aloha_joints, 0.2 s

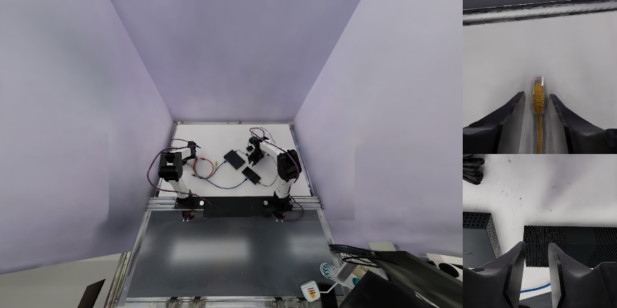R joints 23 106 76 -60 0 69, 281 -145 56, 0 0 -100, -70 -71 0, 22. L joints -1 104 55 -34 -60 -80, 311 434 44, 8 87 -49, 100 -9 -1, 27. Camera -171 11 954, 52 0 -86, -1 -100 -1
[-0.009, 1.813, 0.964, -0.593, -1.051, -1.404, 0.30, 0.403, 1.843, 1.318, -1.047, 0.000, 1.196, 0.25]

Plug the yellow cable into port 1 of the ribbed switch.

[0.002, 1.814, 0.963, -0.583, -1.016, -1.394, 0.31, 0.403, 1.843, 1.318, -1.047, 0.000, 1.196, 0.24]
